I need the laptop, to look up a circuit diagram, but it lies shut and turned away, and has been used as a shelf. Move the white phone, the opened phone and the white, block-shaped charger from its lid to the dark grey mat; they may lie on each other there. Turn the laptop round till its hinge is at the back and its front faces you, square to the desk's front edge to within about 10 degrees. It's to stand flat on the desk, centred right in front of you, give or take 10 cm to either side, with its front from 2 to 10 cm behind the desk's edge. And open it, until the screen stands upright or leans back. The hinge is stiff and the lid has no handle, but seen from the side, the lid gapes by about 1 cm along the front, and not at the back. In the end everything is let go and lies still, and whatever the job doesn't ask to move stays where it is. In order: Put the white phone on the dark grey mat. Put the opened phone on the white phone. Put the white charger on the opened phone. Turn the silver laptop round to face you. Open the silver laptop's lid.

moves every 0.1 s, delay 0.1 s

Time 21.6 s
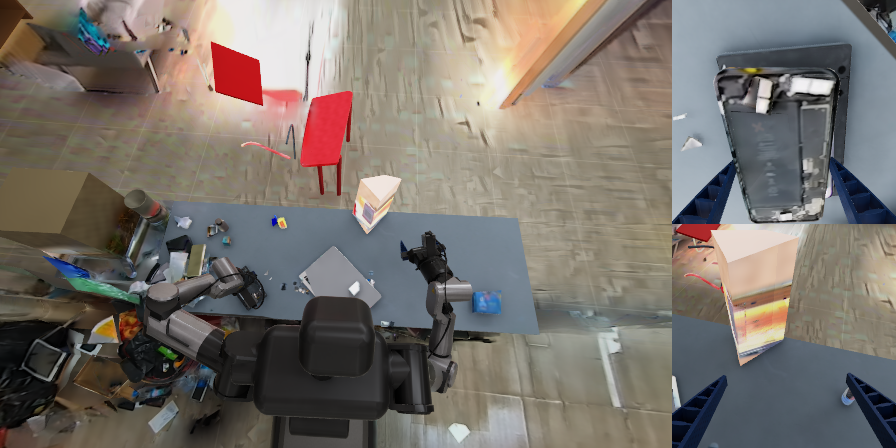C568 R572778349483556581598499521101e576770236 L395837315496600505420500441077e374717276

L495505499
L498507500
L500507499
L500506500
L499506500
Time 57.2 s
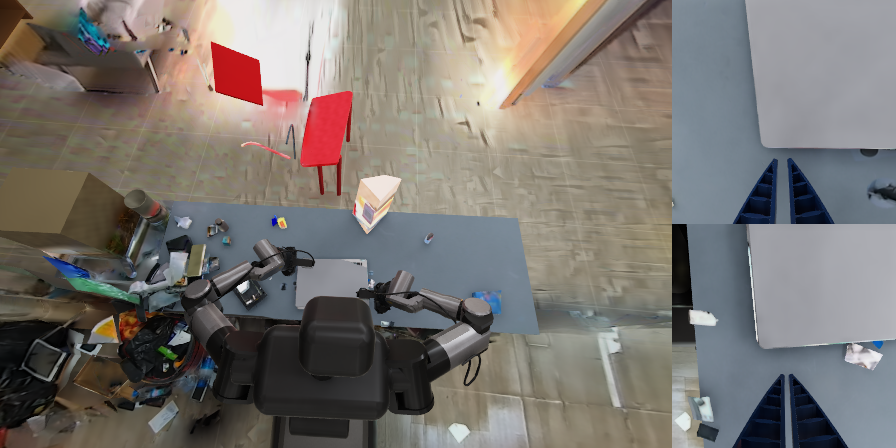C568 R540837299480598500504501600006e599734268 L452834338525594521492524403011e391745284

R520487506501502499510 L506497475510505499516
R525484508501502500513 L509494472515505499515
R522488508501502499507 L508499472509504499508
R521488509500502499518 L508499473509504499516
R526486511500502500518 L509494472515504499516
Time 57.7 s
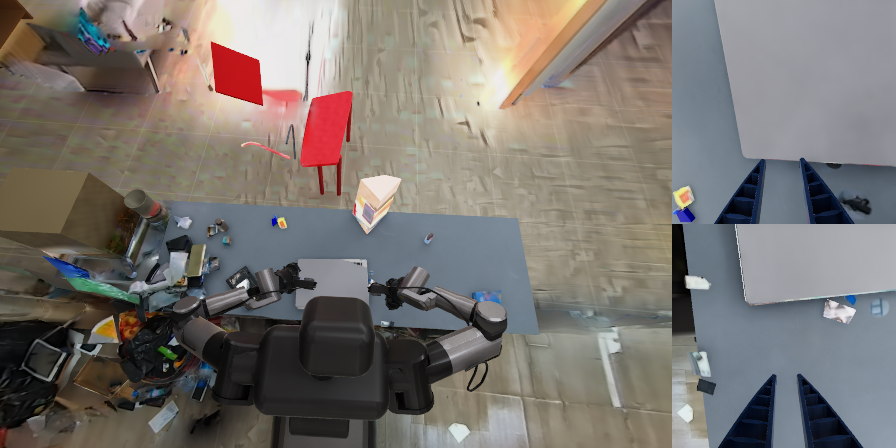C568 R550830301480598501507501600021e604725264 L455832327529587539485545412032e383748269

R523489512501503499509 L509498472509503498508e496515462
R522490510501503499518 L508500472508504498516e500516456
R526486511500502499518 L510494473514504499516
R524489510500502499509 L508499473509503499508
R522489510501502499518e504493492 L500497474511499498516e564523373
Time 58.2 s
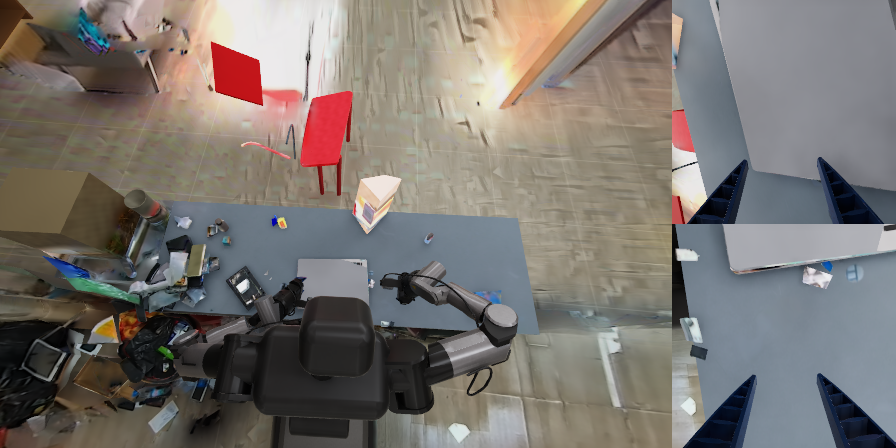C568 R562824306481598501510501599051e607717262 L462828315537576554477564426058e386757242

R527487511500503499518e504492491 L499498467514499498515e565498389
R523491508500503499510 L501499474510499498508e544489430
R521491507500503499519 L498505474506499499516
R521490506500502500518 L504498479511503499515
R523490508501502499509 L504503473508503499508
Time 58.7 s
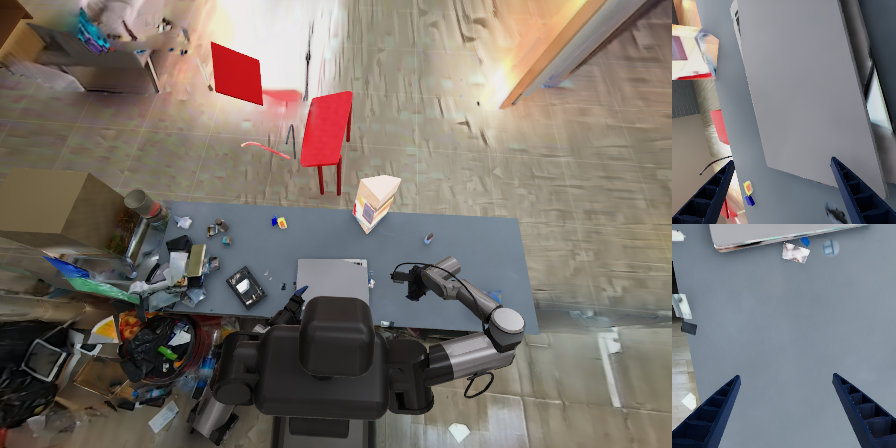C568 R572818311481598502514501599082e608714259 L464826303541560569478579443084e406759202

R514494505 L503503483504501499500
R510495504500501499514 L502503487504501500514
R510495504500501499514 L502502488506502499513
R510495504500501499508 L501505485504502500507
R508496503 L501504488503502500500
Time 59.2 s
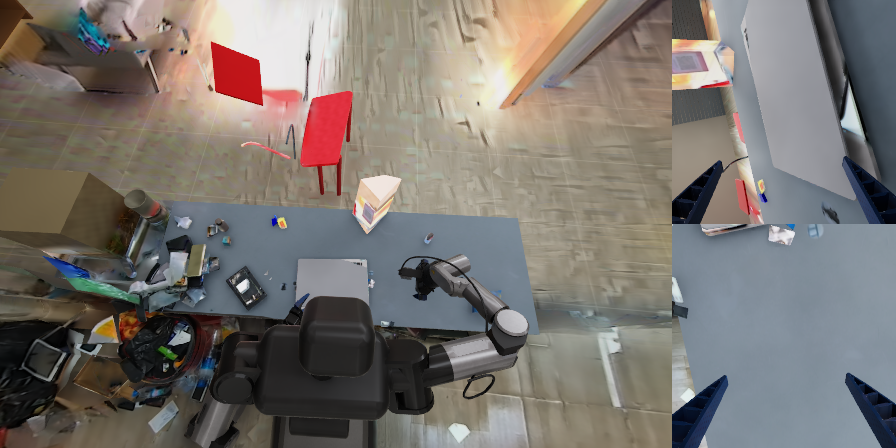C568 R578815313483598503515500599100e609712258 L465826295544551574477586454100e409753195

R507497503 L502503491503501499500
R507497502 L501503492503501500500
R506497501500501500500 L501503492502501500500
R506498502 L502502492502501500500
R506498502 L502502492502501500500
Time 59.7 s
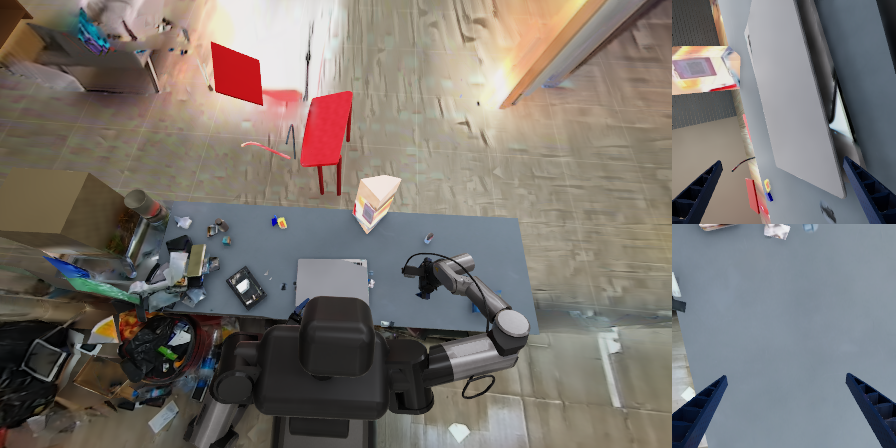C568 R581814314483598503516500599100e609711258 L465826292545546576477589460101e409751193

R504498501 L501502494e494499503
R502499500 L501502497e493500504
L502501499
L502500500
hold
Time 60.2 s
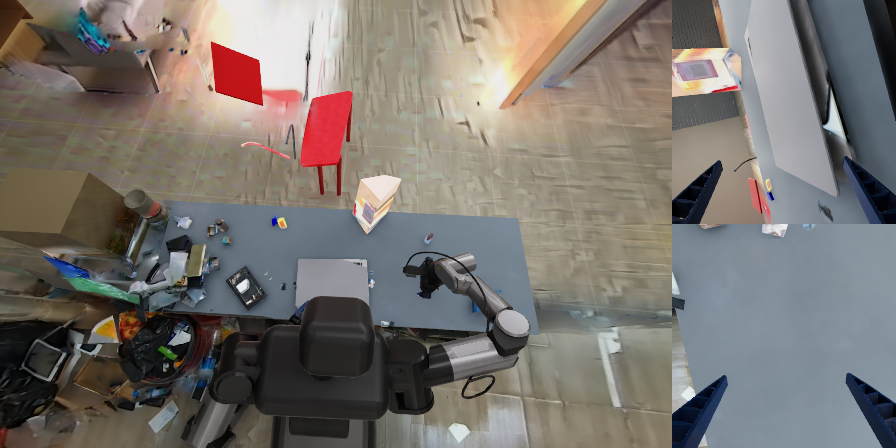C568 R582813315483598503516500599100e609711258 L465827290546546576477589461101e408751194

hold
hold
hold
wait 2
L500509505
L500517510
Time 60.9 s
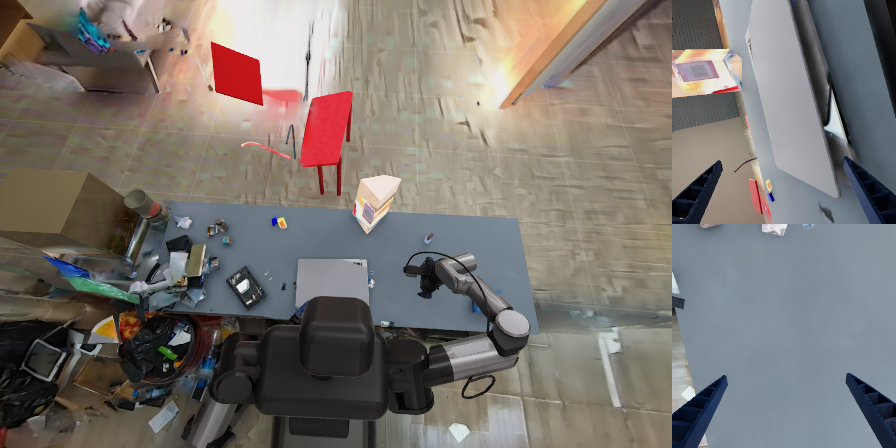C568 R582813315483598503516500599100e609711258 L465828290546546576477589461101e408751194

L500514513
L501510513
L500505512
L500502511
L499500511
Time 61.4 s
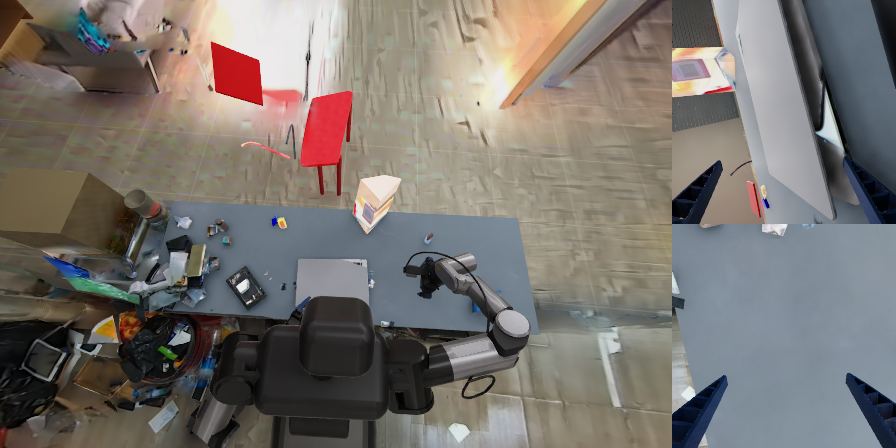C568 R582813315483598503516500599100e609711258 L466833296546546576477589461101e408757199

L499500511
L499494508
L499488505
L499477506
L499470507
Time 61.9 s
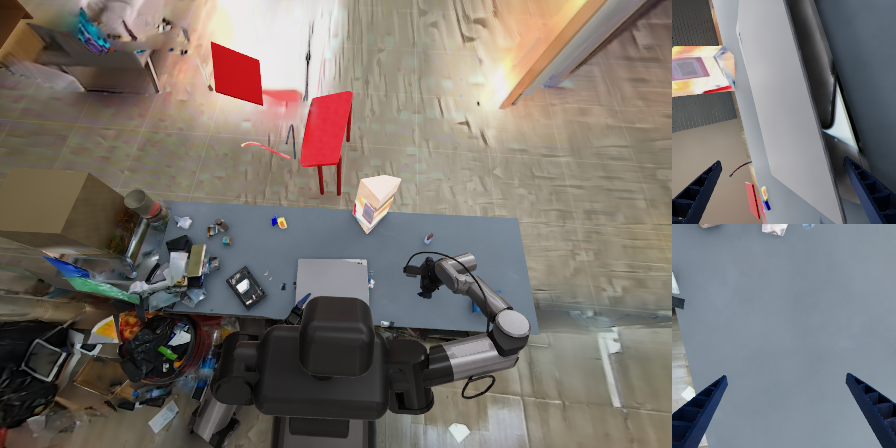C568 R582813315483598503516500599100e609711258 L466831298546547575476588459102e408757200

L499462510
L499457514
L499453520
L499451523
L499452529503499499500
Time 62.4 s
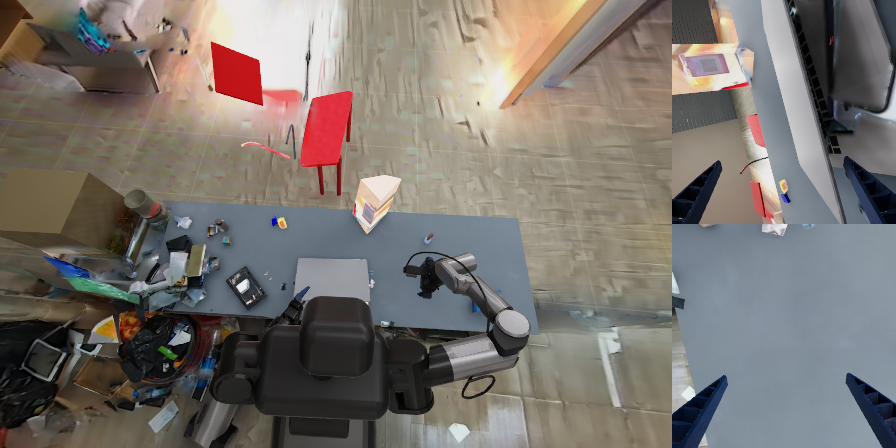C568 R582813315483598503516500599100e609711258 L466814303546548575476588459102e408754196

L499456532
L499458538503500500500e513523517
L499460541503500500500e513528526
L498462544504499499500
L498466544503499500500
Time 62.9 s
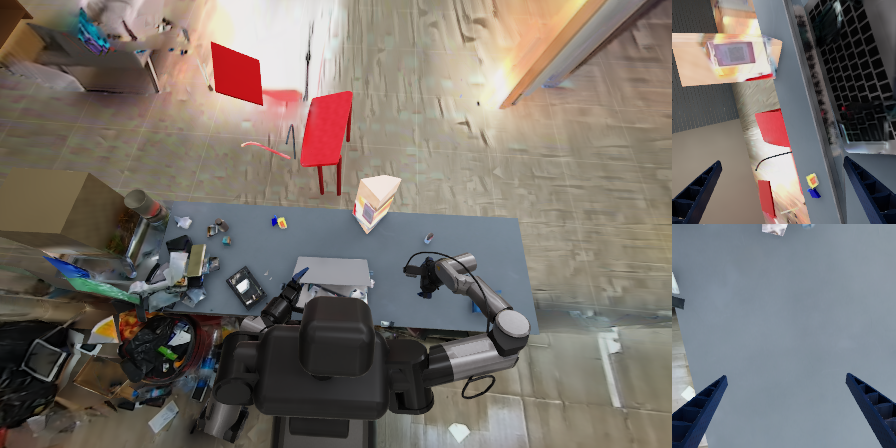C568 R582813315483598503516500599100e609711258 L466796319547548574476588459102e412763204

L499472542
L499475540504500500500e491517547
L499481531e487510539
L499486531
L498488536
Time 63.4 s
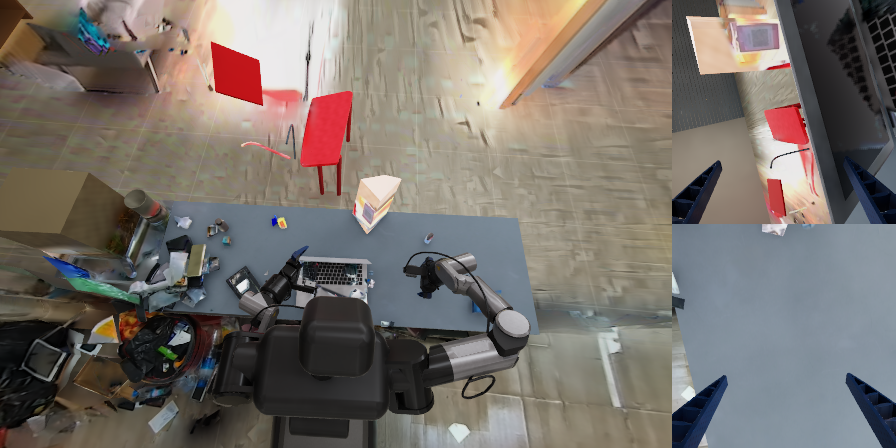C568 R582813315483598503516500599100e609711258 L466786337547546575476589460102e411773226

L498490532
L498493532
L497495536e493499538
L497496532e492497533
L498499532
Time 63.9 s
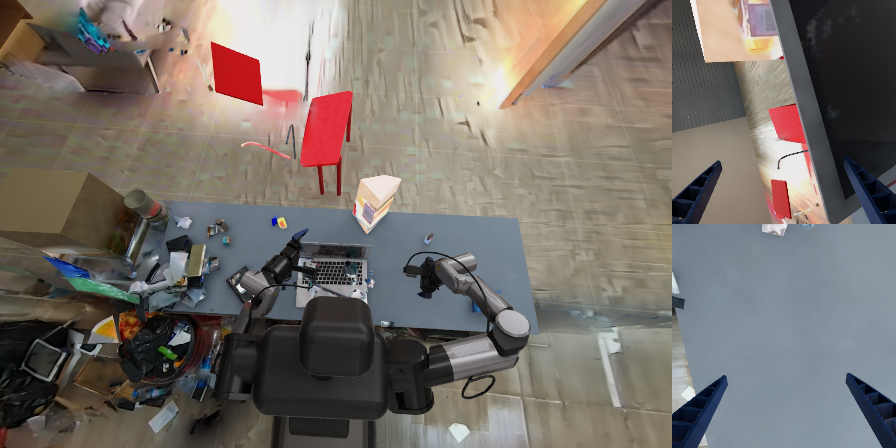C568 R582813315483598503516500599100e609711258 L466783353547546575476589461102e410775244

L498501535
L498503534
L498504531
L491499505
L484494480
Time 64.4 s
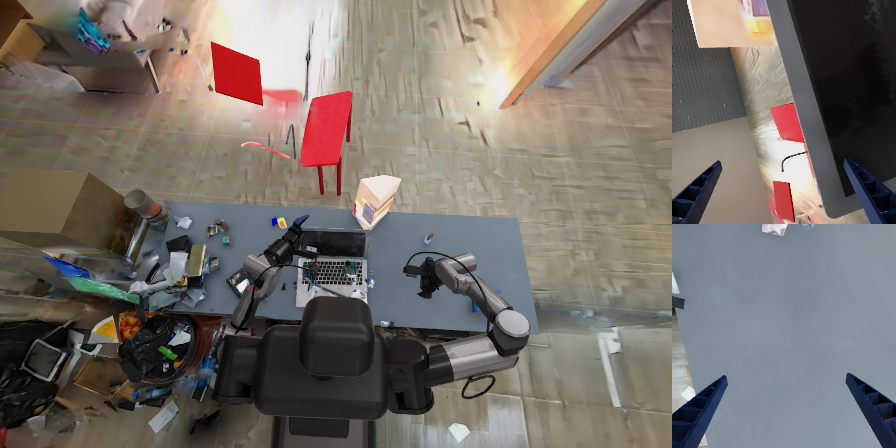C568 R582813315483598503516500599100e609711258 L466785368547546576476589461102e409773256

L483496473
L483497472
L482496471
L482497472
L486498479
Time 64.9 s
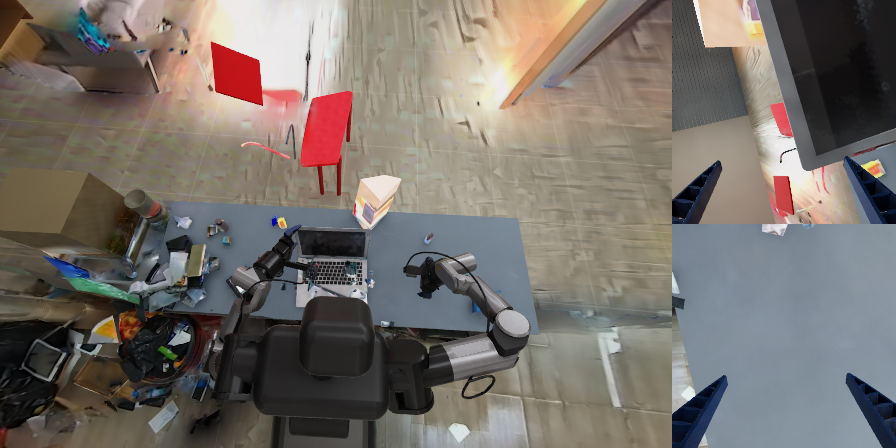C568 R582813315483598503516500599100e609711258 L458782355547545576476589462102e403772244

L489497483
L491497485
L491498487
L493498489e491493488
L494498491
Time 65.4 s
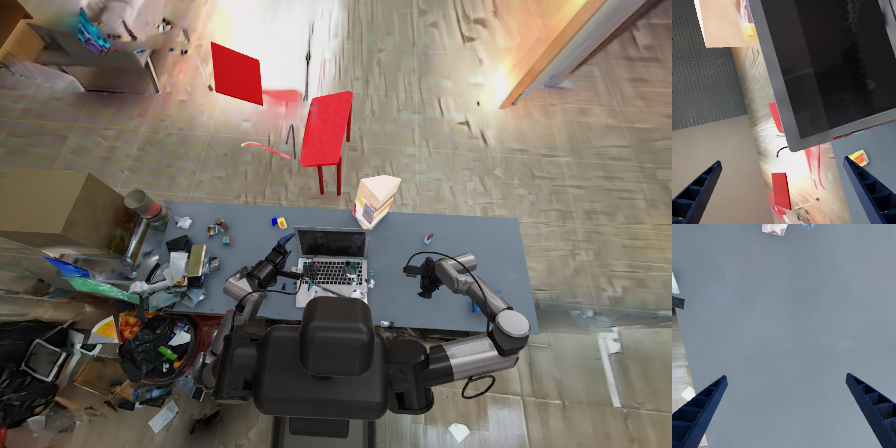C568 R582813315483598503516500599100e609711258 L453781347547545576476589461102e398769235

L495499493
L495499494
L496498494
L496498494
L496499495
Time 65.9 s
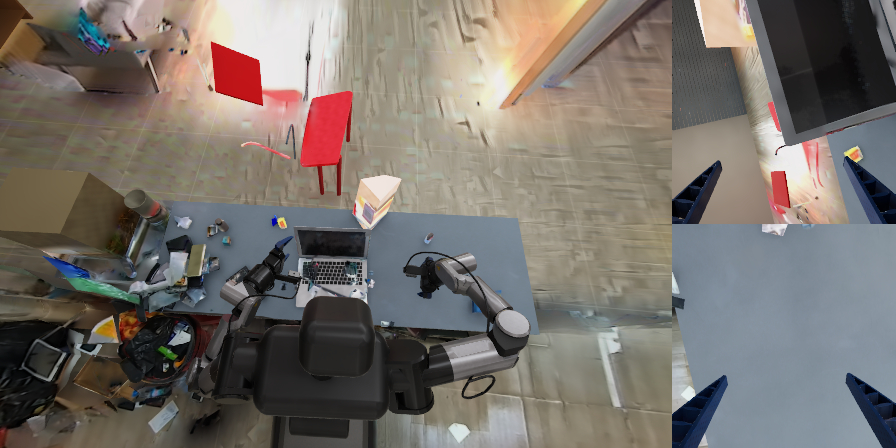C568 R582813315483598503516500599100e609711258 L451780343547546576476589461102e396767231

L497499497
L498499498
hold
hold
hold
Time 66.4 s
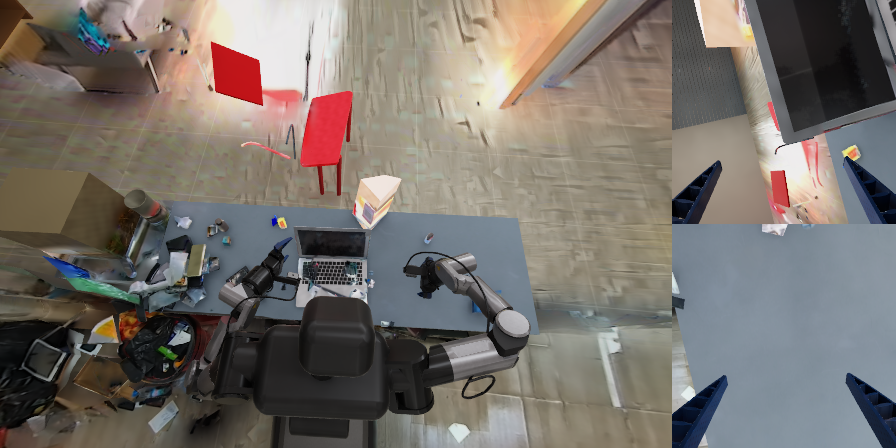C568 R582813315483598503516500599100e609711258 L451780342546546576476589461102e395766230

hold
hold
hold
hold
hold
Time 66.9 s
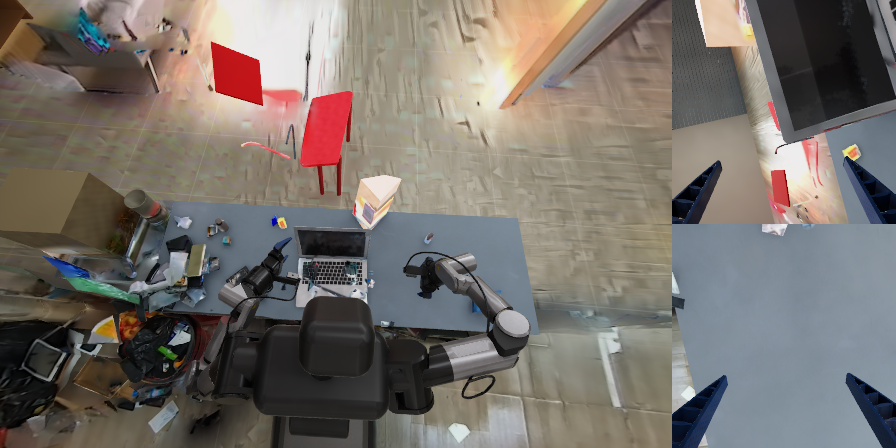C568 R582813315483598503516500599100e609711258 L450780342546545576476589461102e395766230

hold
hold
hold
hold
hold
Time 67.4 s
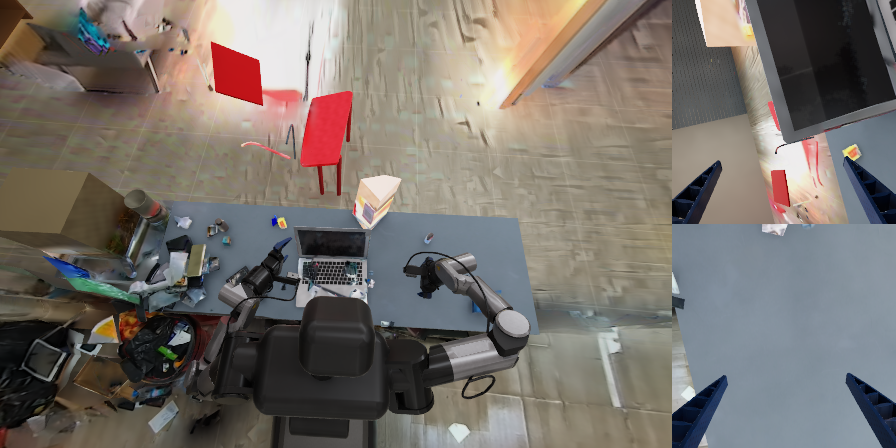C568 R582813315483598503516500599100e609711258 L450780342546545576476589461102e395766229

done
